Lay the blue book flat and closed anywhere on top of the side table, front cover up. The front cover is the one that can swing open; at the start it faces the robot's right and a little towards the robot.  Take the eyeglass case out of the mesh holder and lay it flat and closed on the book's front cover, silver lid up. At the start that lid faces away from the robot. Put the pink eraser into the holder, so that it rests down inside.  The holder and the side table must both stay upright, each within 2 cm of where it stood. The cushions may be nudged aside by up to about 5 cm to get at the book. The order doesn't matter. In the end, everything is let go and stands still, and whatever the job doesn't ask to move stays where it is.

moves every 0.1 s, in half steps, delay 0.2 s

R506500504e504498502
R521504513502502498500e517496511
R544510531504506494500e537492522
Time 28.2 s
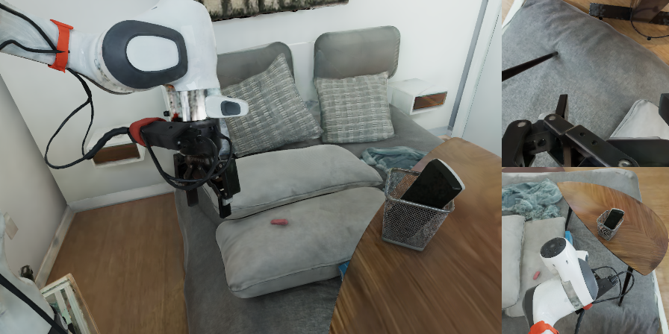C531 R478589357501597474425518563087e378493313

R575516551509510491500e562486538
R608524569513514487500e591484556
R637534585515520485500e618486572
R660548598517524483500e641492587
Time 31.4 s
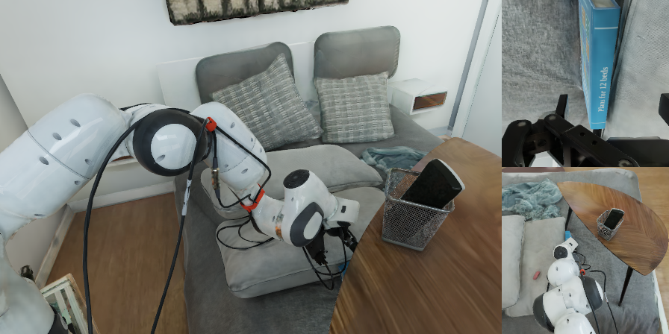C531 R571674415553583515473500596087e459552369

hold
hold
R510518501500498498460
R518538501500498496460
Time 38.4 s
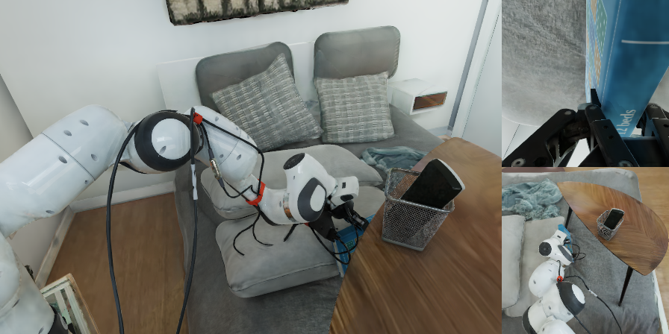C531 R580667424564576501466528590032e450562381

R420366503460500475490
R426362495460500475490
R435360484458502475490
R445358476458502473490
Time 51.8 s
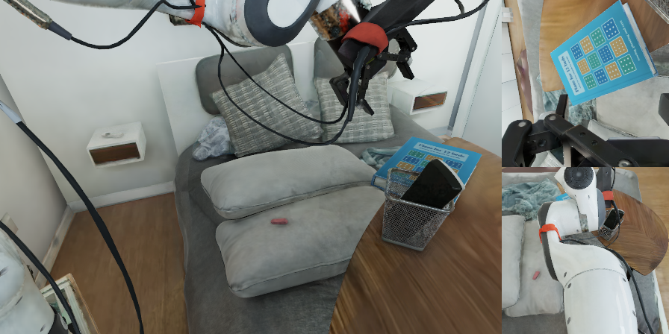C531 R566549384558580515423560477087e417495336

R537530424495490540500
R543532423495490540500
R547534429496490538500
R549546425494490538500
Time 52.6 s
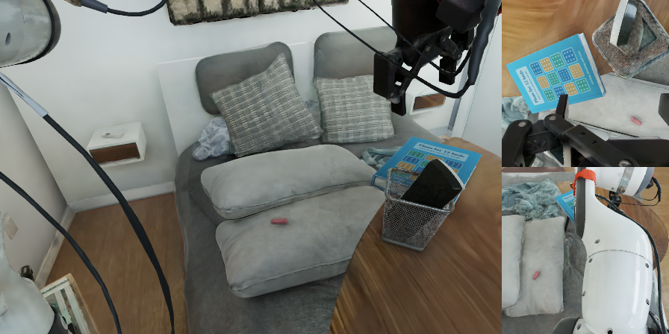C531 R566542358526595519413531463087e431501337

R536574472497496522500
R532572474497498522500
R530570474499498520500
R527568478499500518500
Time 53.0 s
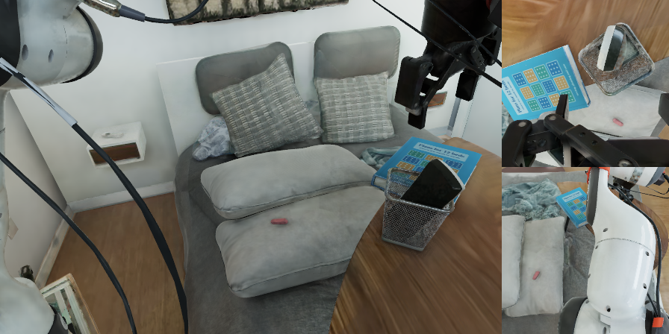C531 R568545350516597518412522458087e440507336

R527566484499500516500
R525564488499500514500
R525564492501500514500
R523564491501502514500
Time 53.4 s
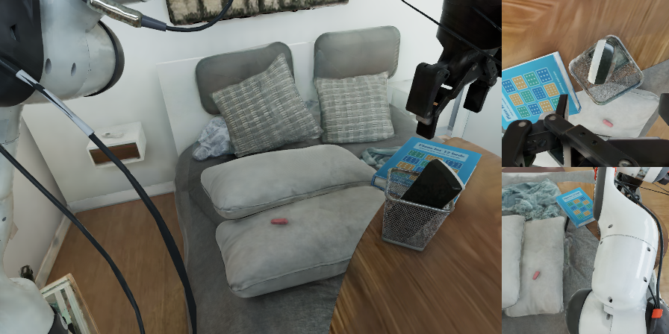C531 R568547345510598517412517456087e446510335

R523564489501502514500
R524564494501502512500
R524562500501502510500
R524560506501502510500
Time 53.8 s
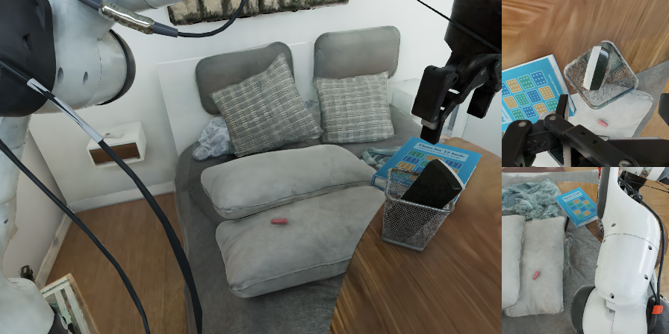C531 R568548343507598517412515455087e449513334

R519560509501502508500
R519558509501504508500
R520558507501504508500
R518556505499504508500
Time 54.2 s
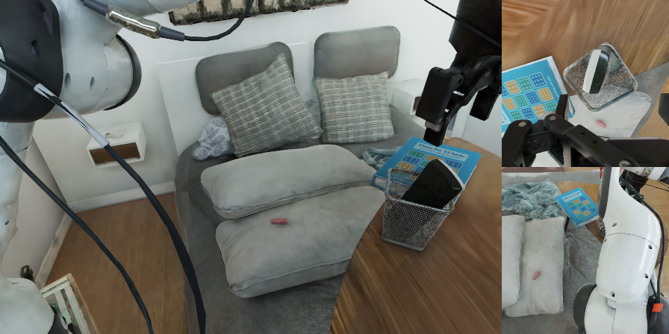C531 R569548342507598517412514454087e450514333

R516550499497504508500
R510538499498504506500
R506522498
R500506500
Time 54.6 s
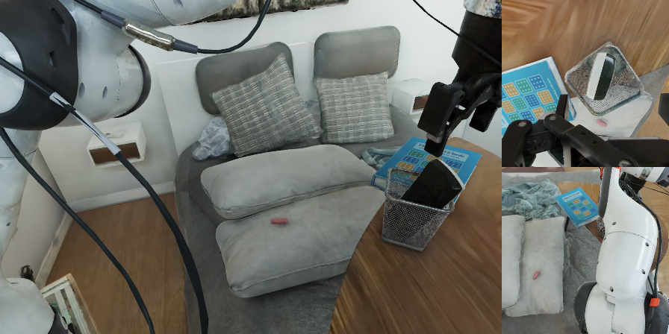C531 R571554343504598518412512455087e453517334

R496494500
R494490502
R494492502
R494498502
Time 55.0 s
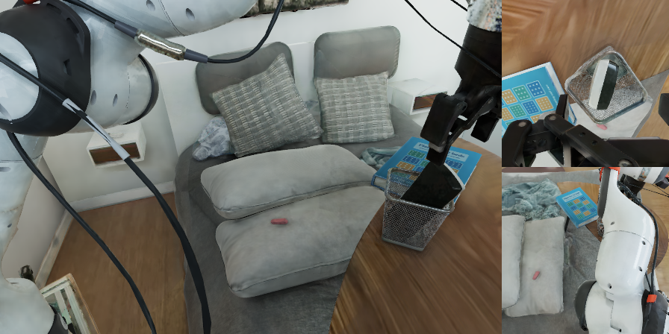C531 R572556343504598517411511455087e455519334

R494500502
R494500502
R494500502
R494500502
R494502502
R496502502
R496502502
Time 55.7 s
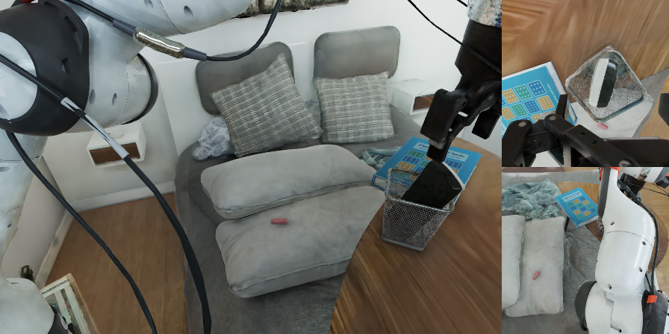C531 R572555343504598517411511456087e454519334

hold
hold
hold
R504500498
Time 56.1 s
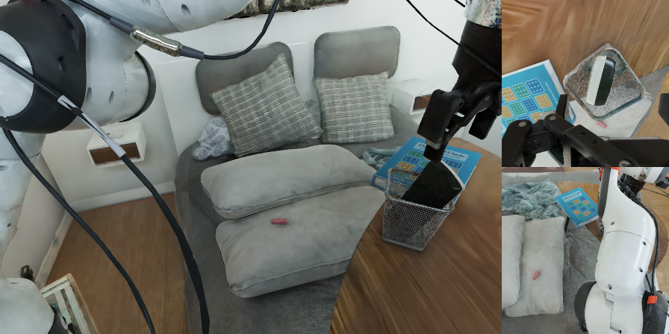C531 R571555343503598518411511456087e454518334

R506500498
R506500498
R504526502498512506488
R504546504497522512488
R504550504497522512490
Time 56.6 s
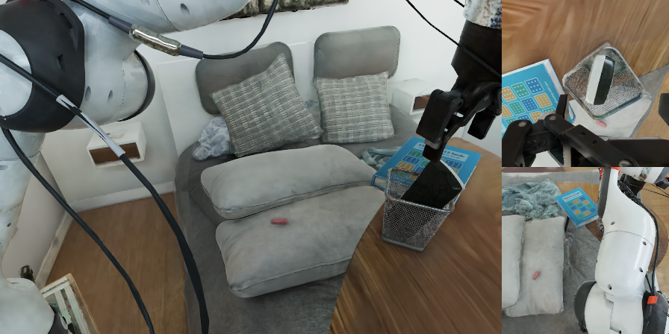C531 R570555343503598518411511457086e454518334

R506556506495520512500
R506552504495518510500
R506546504495516508500
R508540503496514506500
